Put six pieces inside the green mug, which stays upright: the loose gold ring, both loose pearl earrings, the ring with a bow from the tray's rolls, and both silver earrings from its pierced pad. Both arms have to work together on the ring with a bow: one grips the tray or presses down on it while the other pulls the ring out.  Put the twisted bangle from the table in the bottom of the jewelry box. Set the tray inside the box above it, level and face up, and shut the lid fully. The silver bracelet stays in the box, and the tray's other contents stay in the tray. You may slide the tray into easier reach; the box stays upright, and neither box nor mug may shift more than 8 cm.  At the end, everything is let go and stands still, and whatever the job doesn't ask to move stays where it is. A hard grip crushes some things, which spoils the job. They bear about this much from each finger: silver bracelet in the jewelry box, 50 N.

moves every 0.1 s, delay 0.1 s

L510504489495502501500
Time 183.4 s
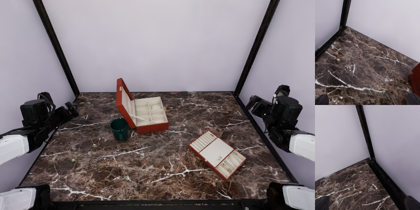C540 R616608385527519594591527468097 L395620382497539592589458521096

L520508478491504502500
L519507479491503502500
L522507474490503502489
L520512472487502503489
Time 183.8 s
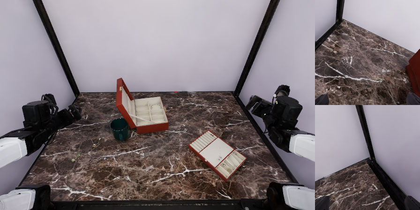C540 R616608385527519594591527468097 L401621378501544590590461519095

L525515467484503503492
L526511464484503504493
L524509464483502504493
L522508465484501504495
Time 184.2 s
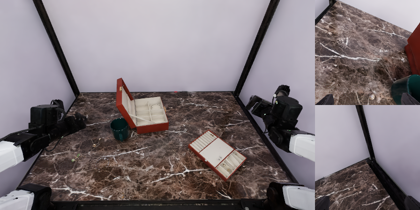C540 R616608385527519594591527468097 L411626369506557582593466517082

L521510464483500504493
L521511463483500505493
L519510464483499505500
L518510465483499505493
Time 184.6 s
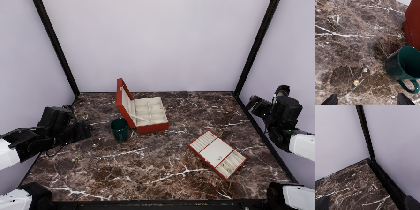C540 R616608385527519594591527468097 L421630358510570571595472514073

L517511465483498505494
L517511466484499505500
L518511465484499506493
L518510465484499506493
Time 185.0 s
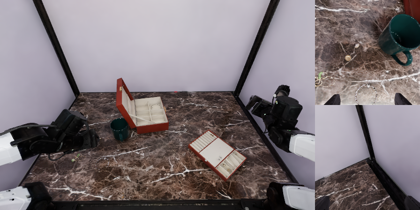C540 R616608385527519594591527468097 L431634348511581557597478513067

L518507467485499505495
L519507467485499505493
L519508466485499505493
L521509466484500504495
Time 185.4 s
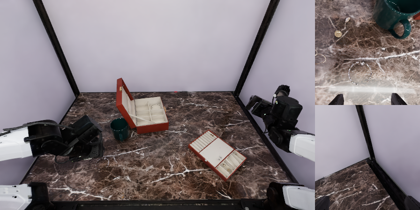C540 R616608385527519594591527468097 L439638338509590543598485511057

L523509464483501504493
L524509463483501504493
L525508462483502504495
L525509461482503504493
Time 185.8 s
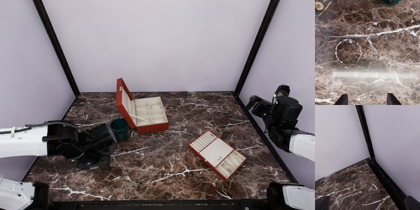C540 R616608385527519594591527468097 L448641328507595529599490508049

L524509461482502504493
L525509461482503504495
L524511462483503504494
L520512467485502504494
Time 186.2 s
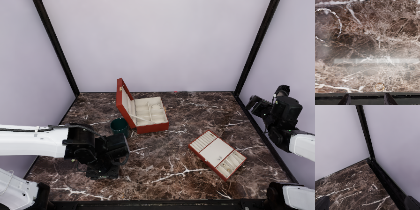C540 R616608385527519594591527468097 L457645318505599513600494504041

L516511472487501504500
L513508477489501503500
L512505481492500501500
L509505487494500500500
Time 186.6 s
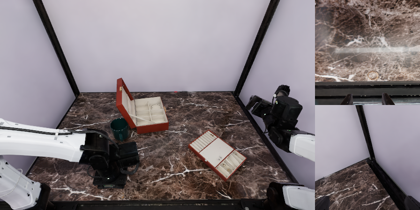C540 R616608385527519594591527468097 L462650310502600501600498502037

L506506491496500500500
L503507494
L501509495
L499510495
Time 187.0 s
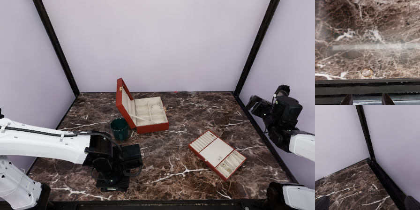C540 R616608385527519594591527468097 L465652309504600498600496501037

L497512494498500503500
L495513494498500504500
L494510494498499504500
L493507494499499504500
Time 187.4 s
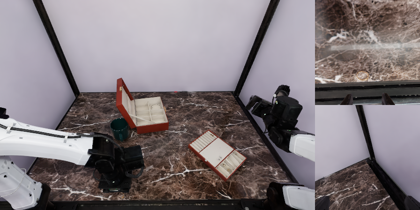C540 R616608385527519594591527468097 L466654309504600498600496501037

L492505494499499504500
L492504495499500504500
L491504496499500504500
L491504496499500504500
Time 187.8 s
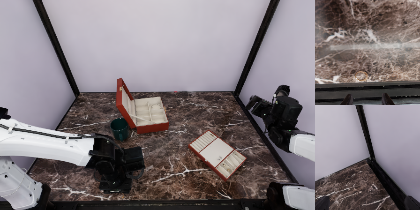C540 R616608385527519594591527468097 L467654308505600498600495501037

L492504496499500504500
L493503497499500503500
L495501498
L496501499
